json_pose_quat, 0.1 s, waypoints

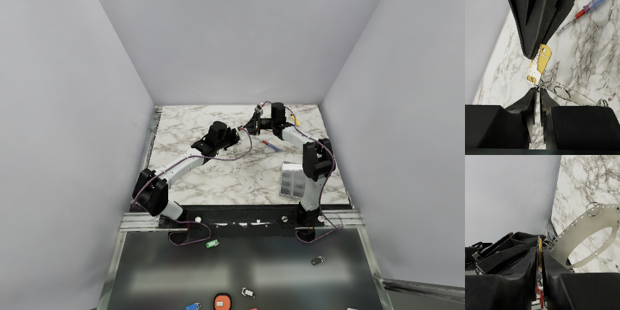R 402 -8 210, 16 97 -19, 11 -21 -97, 3. L 365 42 200, 66 -59 -47, -75 -45 -48, 4. Camera -169 50 952, 50 -1 -87, -1 -100 0
{"right": {"position": [0.402, -0.008, 0.210], "rotation": [0.630, -0.771, 0.007, -0.096], "gripper": 0.003}, "left": {"position": [0.365, 0.042, 0.200], "rotation": [0.039, 0.679, -0.524, 0.513], "gripper": 0.004}}

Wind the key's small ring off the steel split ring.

{"right": {"position": [0.403, -0.008, 0.210], "rotation": [0.627, -0.773, 0.013, -0.098], "gripper": 0.000}, "left": {"position": [0.365, 0.046, 0.198], "rotation": [0.061, 0.682, -0.510, 0.521], "gripper": 0.000}}
